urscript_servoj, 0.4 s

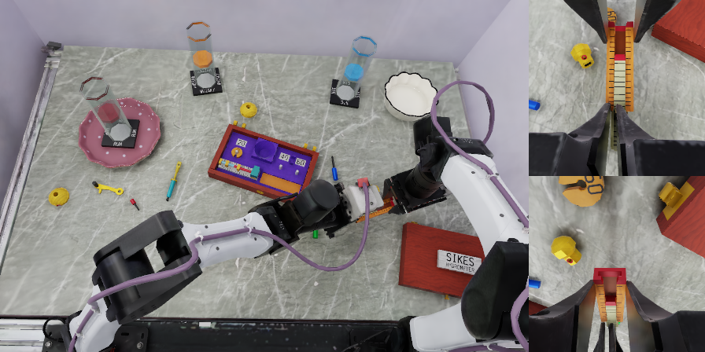R joints -2 96 68 -58 7 68, 295 -304 72, 6 -12 -99, -95 -32 -2, 28. L joints -60 123 77 22 9 6, 271 -215 74, 31 -86 -40, -94 -33 -3, 7. Camera 11 12 851, 40 -4 -92, 1 -100 5
servoj([-0.0361, 1.6758, 1.1806, -1.0154, 0.1253, 1.1950]) # right
rq_move(176) # right
servoj([-1.0480, 2.1500, 1.3497, 0.3755, 0.1583, 0.1033]) # left
rq_move(236) # left

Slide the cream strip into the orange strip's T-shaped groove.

rq_move(217) # right
servoj([-1.0392, 2.1221, 1.2923, 0.4305, 0.1617, 0.1014]) # left
rq_move(237) # left
